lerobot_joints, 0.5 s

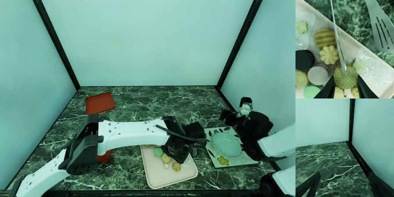R joints 4 89 9 72 15 3, 352 -434 123, 96 -24 -15, -24 -97 -2, 94. L joints -74 147 130 -61 -8 -34, 173 -121 26, 20 -18 -96, -63 -78 1, 43. Camera -87 1 580, 76 1 -65, 0 -100 -1
{"right_j1.pos": 3.6, "right_j2.pos": 88.9, "right_j3.pos": 9.0, "right_j4.pos": 71.7, "right_j5.pos": 15.0, "right_j6.pos": 2.8, "right_grip.pos": 100, "left_j1.pos": -74.4, "left_j2.pos": 146.9, "left_j3.pos": 130.3, "left_j4.pos": -60.6, "left_j5.pos": -8.3, "left_j6.pos": -34.3, "left_grip.pos": 45}

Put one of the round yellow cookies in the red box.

{"right_j1.pos": 3.6, "right_j2.pos": 88.9, "right_j3.pos": 9.0, "right_j4.pos": 71.7, "right_j5.pos": 15.0, "right_j6.pos": 2.8, "right_grip.pos": 100, "left_j1.pos": -64.4, "left_j2.pos": 126.1, "left_j3.pos": 117.6, "left_j4.pos": -59.2, "left_j5.pos": -6.3, "left_j6.pos": -25.3, "left_grip.pos": 34}
